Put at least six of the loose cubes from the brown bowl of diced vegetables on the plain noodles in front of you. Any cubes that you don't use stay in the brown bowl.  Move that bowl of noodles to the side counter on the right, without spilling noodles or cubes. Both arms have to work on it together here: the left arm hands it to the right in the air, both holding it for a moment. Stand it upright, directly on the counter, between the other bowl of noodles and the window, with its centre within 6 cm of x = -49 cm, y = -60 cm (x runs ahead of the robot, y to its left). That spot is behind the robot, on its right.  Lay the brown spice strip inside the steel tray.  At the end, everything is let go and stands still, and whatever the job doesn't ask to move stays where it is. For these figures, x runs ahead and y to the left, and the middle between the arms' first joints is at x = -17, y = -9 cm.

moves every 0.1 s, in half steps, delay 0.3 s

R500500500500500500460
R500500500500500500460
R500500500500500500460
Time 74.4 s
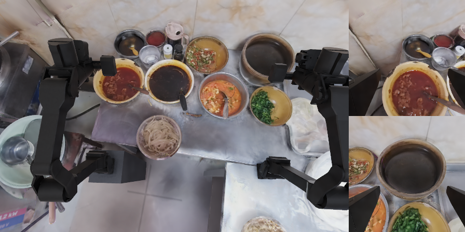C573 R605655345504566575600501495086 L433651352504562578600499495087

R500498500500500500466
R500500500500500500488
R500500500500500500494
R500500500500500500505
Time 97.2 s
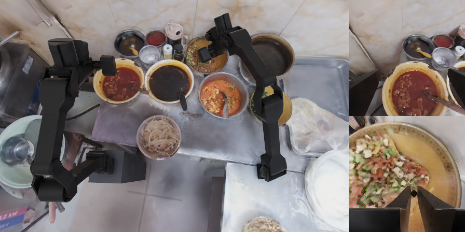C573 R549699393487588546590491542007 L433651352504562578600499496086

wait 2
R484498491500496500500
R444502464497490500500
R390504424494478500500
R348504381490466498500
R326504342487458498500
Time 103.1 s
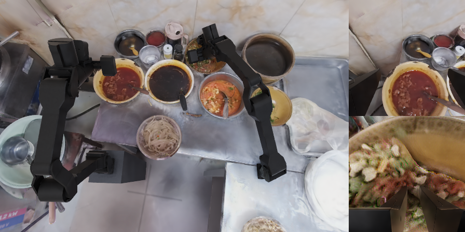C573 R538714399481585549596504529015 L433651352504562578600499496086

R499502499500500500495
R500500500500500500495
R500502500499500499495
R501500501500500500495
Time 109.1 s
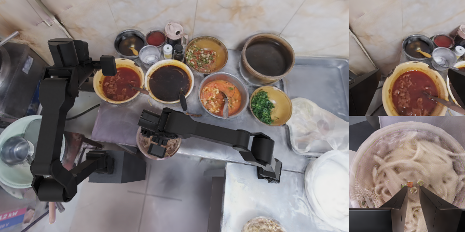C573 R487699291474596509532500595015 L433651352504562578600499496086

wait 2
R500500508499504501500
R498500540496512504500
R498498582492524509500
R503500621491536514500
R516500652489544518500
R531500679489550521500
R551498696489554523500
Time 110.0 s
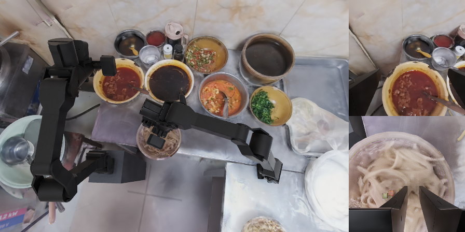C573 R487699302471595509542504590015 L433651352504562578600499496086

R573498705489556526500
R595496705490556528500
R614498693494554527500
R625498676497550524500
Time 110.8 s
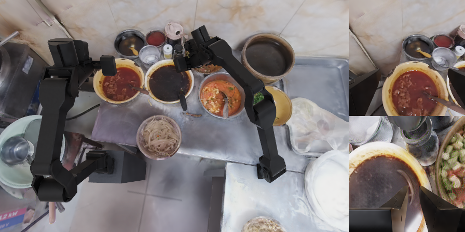C573 R518699376454584528586534538015 L433651352504562578600499496086

R522500518500506503500
hold
R496502498
hold
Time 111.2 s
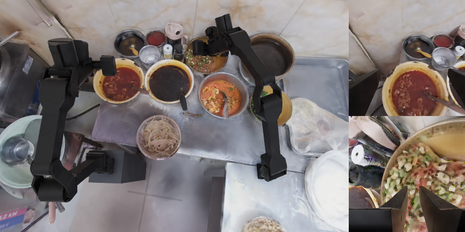C573 R534699391452580535588542524015 L433651352504562578600499496086

hold
hold
hold
hold
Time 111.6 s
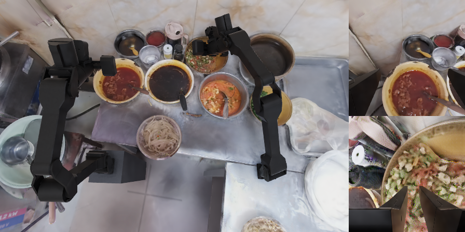C573 R533699391452580535588542524015 L433651352504562578600499496086

R494524505
R482566516499498501500
R479580519497496500500
R487550509
R496510501
hold
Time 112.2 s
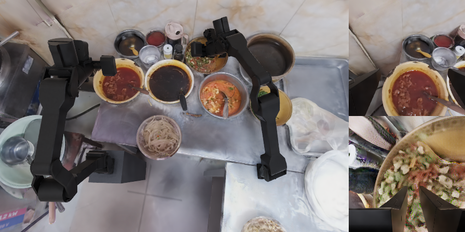C573 R532707393452581535587542524015 L433651352504562578600499496086

hold
hold
hold
R499500499500500500495
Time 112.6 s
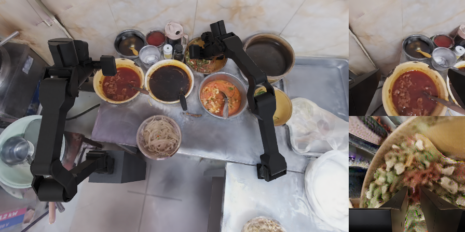C573 R531710394452581534587542524015 L433651352504562578600499496086

R499500501500500500495
R500500500500500500495
R500500500500500500495
R500502500500500500495
R501498501500500500495
R500500500500500500495
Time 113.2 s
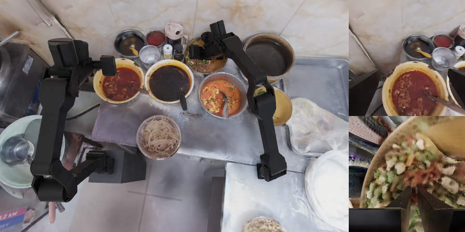C573 R531710393452581533587542524006 L433651352504562578600499496086

R504476496501502501495
R515436484503502500509
R519422483504504502500
R510450491
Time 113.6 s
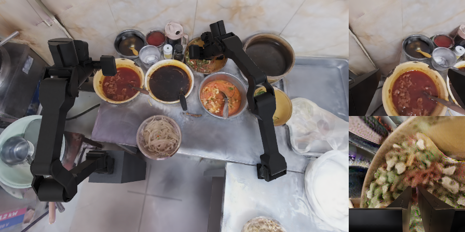C573 R531710393452581533587542524005 L433651352504562578600499496086

R504490499
R501504499
hold
hold
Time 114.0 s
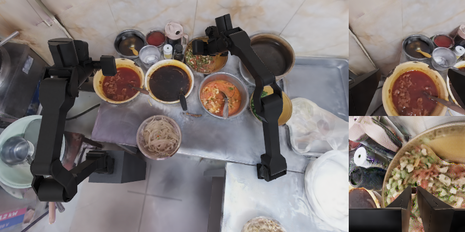C573 R533698391451579536587543524006 L433651352504562578600499496086

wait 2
R491498492499496499500
R459500467500488494500
R423502432501478489500
R391506393499468484500
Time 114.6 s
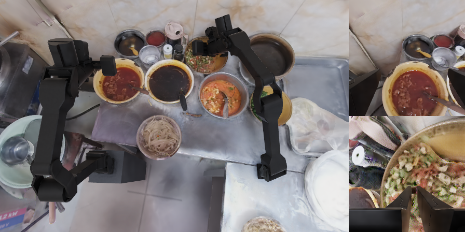C573 R533699391451580536587543524006 L433651352504562578600499496086

R376504358501458480500
R374508329503452476500
R382506308506448473500
R398508290507444472500
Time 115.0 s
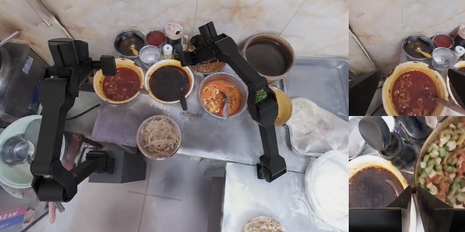C573 R517699375453584527585536539006 L433651352504562578600499496086

R421506286509442474500
R445506292510444475500
R470504307513448475500
R488504331513452478500
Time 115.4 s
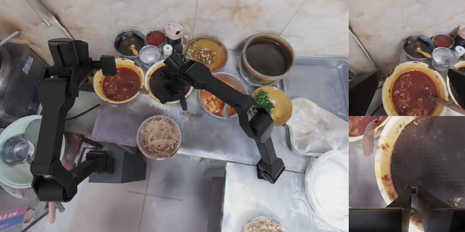C573 R494699336460591514569519570006 L433651352504562578600499496086

R501502363511458482500
R507502400508468488500
R506502441505482493500
R504500478503494497500
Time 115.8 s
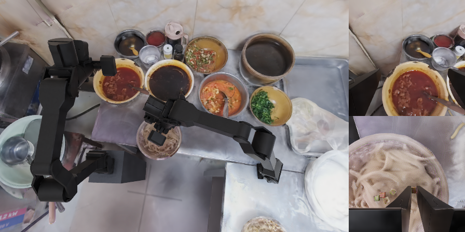C573 R488699299471595509541504591006 L433651352504562578600499496086

hold
hold
hold
hold
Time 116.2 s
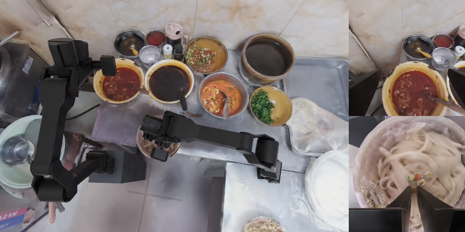C573 R489699288474596508530500595006 L433651352504562578600499496086

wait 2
R500498500500500500514
R500492500500500500509
R500494500
hold
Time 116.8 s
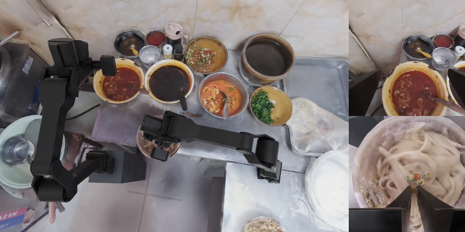C573 R489699288474596508530500595009 L433651352504562578600499496086

hold
hold
hold
hold
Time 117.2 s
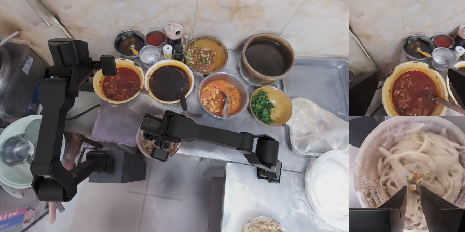C573 R489698288474596508530500595015 L433651352504562578600499496086

R501500510500504500500
R504500534500516500500
R507500568500536503500
R514498603501554504500
R524498632503568503500
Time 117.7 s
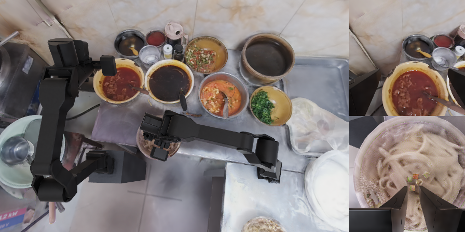C573 R489698290474596509532500595015 L433651352504562578600499496086

R540498652503578503500
R556498665503586506500
R574500670504590507500
R590500669507592510500
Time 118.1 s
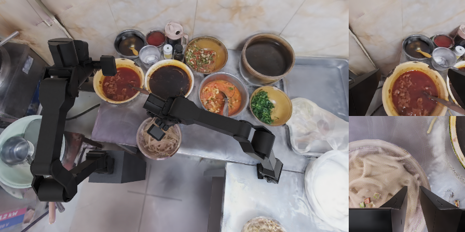C573 R493698311478595520566499575015 L433651352504562578600499496086

R604500662509592510500
R611500648509588510500
R613500630509580510500
R607500608509572510500
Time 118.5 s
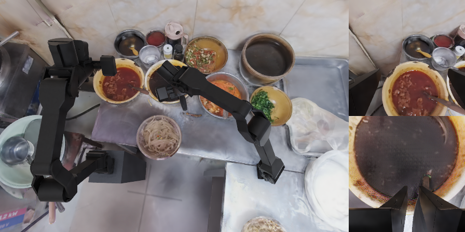C573 R508698345491593535598501522015 L433651352504562578600499496086

R596500586509560508500
R575502559507544505500
R545500535504526504500
R516502512501510501500
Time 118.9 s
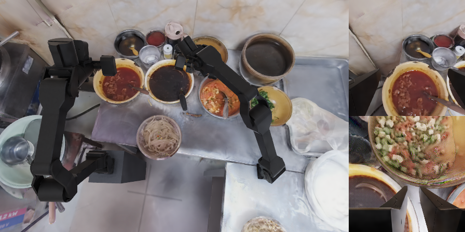C573 R530699370507590542594508468015 L433651352504562578600499496086

hold
hold
hold
hold
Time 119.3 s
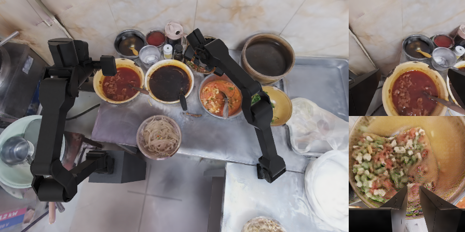C573 R538699376512589543588510453015 L433651352504562578600499496086

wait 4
R499528511
R504582534499504499500
R508598539496506498500
R507558520
R501510507
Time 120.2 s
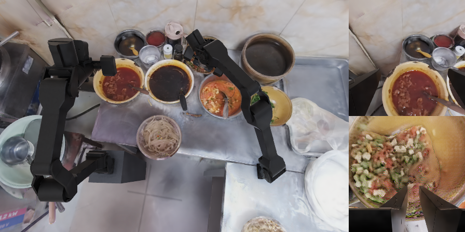C573 R538703378513589543588510453015 L433651352504562578600499496086

hold
hold
hold
hold
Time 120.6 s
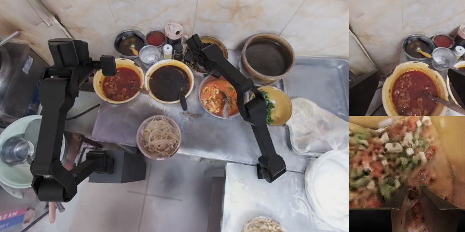C573 R540713381515590541587508451015 L433651352504562578600499496086

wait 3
R500498500500500500495
R500498500500500500495
R501500499500500500495
R501500499500500500495
R500502500500500500495
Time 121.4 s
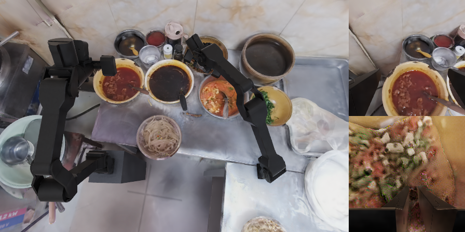C573 R539713381515590541587508451010 L433651352504562578600499496086

R500498500500500500495
R500500500500500500495
R496468490503498500495
R493416468504494502509
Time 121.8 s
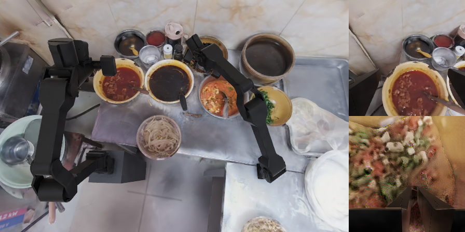C573 R539713381514590541587508451005 L433651352504562578600499496086

R492398461505494503500
R497438479
R499486496
R501504501
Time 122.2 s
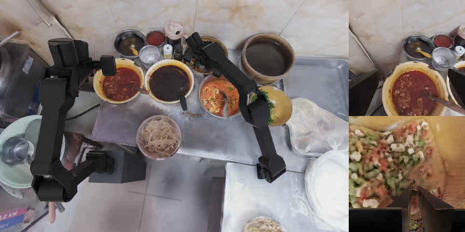C573 R538703378513589543588510453006 L433651352504562578600499496086

hold
hold
hold
R492500494499496499500
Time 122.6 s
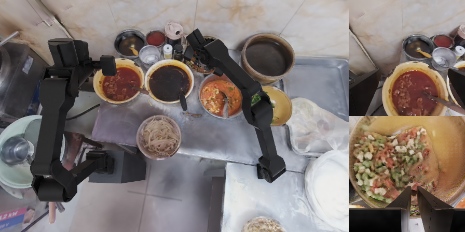C573 R538699376512589544588511454006 L433651352504562578600499496086

R473500479497484497500
R443502454493466495500
R420504432491450492500
R403502410492436491500
R393504386491424490500
R391500369491416490500
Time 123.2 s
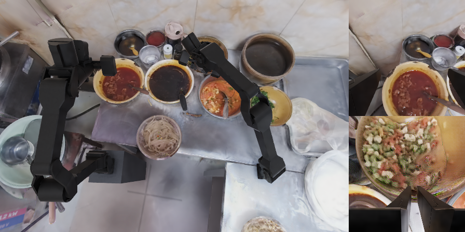C573 R531699370507590542594507467006 L433651352504562578600499496086

R396502354489412488500
R405504343491410490500
R420504341495412491500
R434502342496414493500
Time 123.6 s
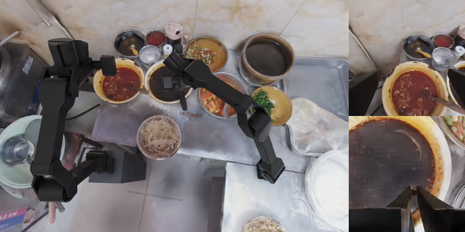C573 R510699347492593535598501520006 L433651352504562578600499496086

R449502353497420494500
R464502366497428497500
R475502388497440497500
R488502417499456499500
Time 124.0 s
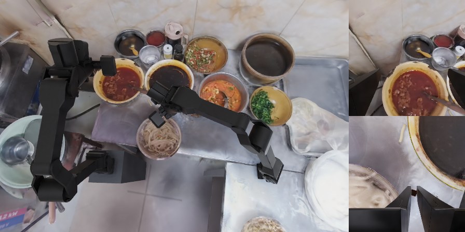C573 R494699316479595521569499572006 L433651352504562578600499496086

R493500450500474500500
R498500480500490500500
hold
hold
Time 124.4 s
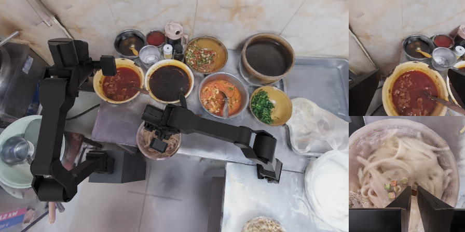C573 R490700295474596510537500593006 L433651352504562578600499496086

hold
hold
R500496500500500500540
R500492500500500500540
R500494500500500500526
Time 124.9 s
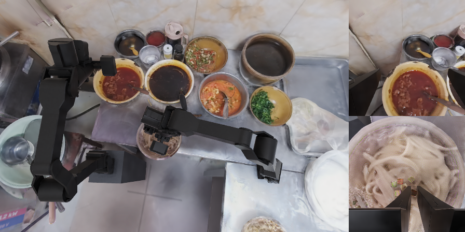C573 R489700294474596510535500594006 L433651352504562578600499496086

R500496500
hold
hold
hold
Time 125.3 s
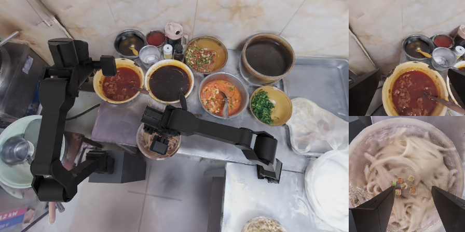C573 R489699294474596510535500594047 L433651352504562578600499496086

R501498501
R503496503500504500500
R503490506500512503500
R504484507498518507500
R508480509498524507500
R511476512498528510500
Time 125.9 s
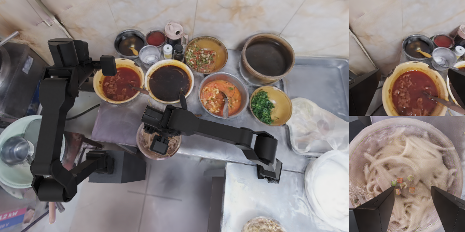C573 R490698294474596510537500593046 L433651352504562578600499496086

R513472515498534513500
R515468516496538514500
R517466517496542517500
R520464517495544518500
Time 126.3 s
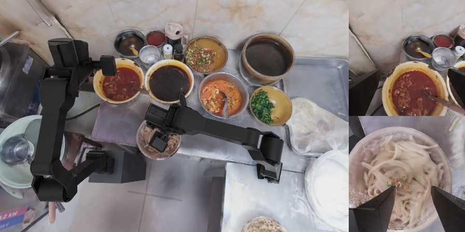C573 R491694296471595514552503585046 L433651352504562578600499496086

R523462520493548519500
R523460520493550522500
R524460518492552524500
R527458519491554526500
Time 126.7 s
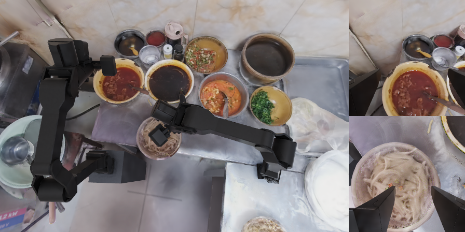C573 R495687300466591522574512566046 L433651352504562578600499496086

R530456519490554528500
R533458519490554531500
R533458516488554532500
R533458516488552532500
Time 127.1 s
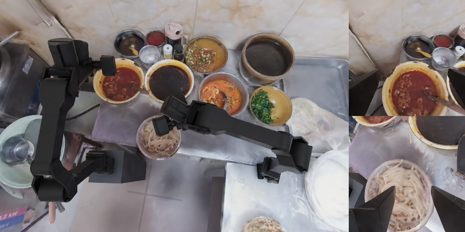C573 R500678304461586531590528534046 L433651352504562578600499496086

R536460516487552533500
R537462515487550536500
R536464513487548536500
R536464513487546536500
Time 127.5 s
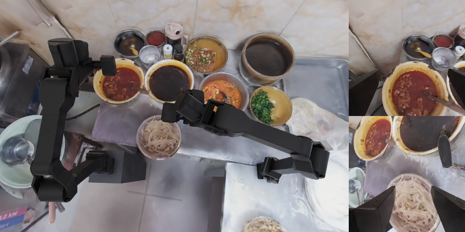C573 R506669307457580541587549497046 L433651352504562578600499496086

R535466512487544536500
R535470509488542535500
R534474508490540533500
R531474507490536533500
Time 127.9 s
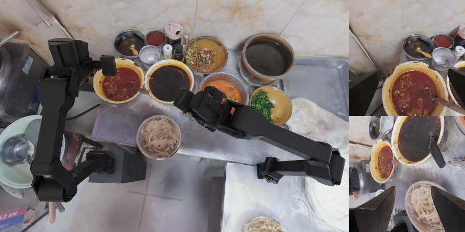C573 R513662310454573551567566466046 L433651352504562578600499496086

R529478506490532531500
R528480504490526528500
R525484504492522524500
R520484504493520522500
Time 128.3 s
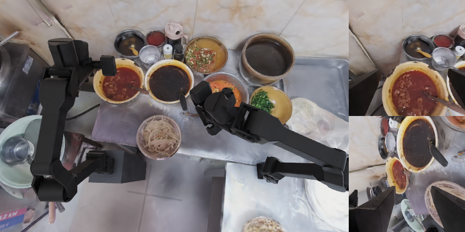C573 R520656312453566559538575446046 L433651352504562578600499496086

R515488502495516518500
R511492503497512511500
R506496500497506505500
hold
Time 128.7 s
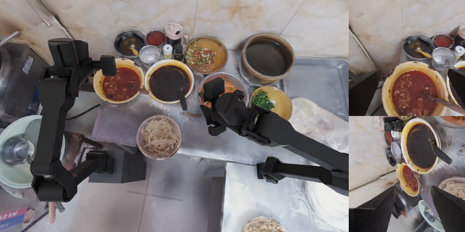C573 R524653313452561563516577438046 L433651352504562578600499496086

hold
hold
hold
hold
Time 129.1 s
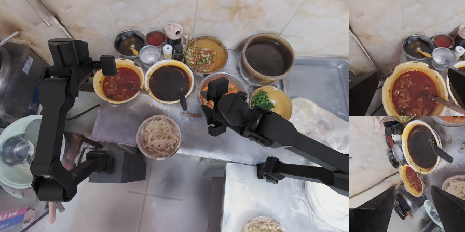C573 R525652313453560564511576436046 L433651352504562578600499496086

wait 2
L507502493500500497500
L525510477499502490500
L551520452495506480500
L571532429493510471500
L582544408489512464500
L585558391484512458500
